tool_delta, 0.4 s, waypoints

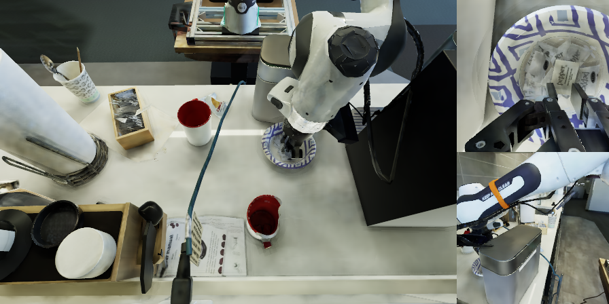R 160 525 294, -1 99 13, 0 13 -99, 24. Camera 557, 0 89 46, 100 0 0

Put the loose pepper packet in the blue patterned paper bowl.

R500503501500501500487
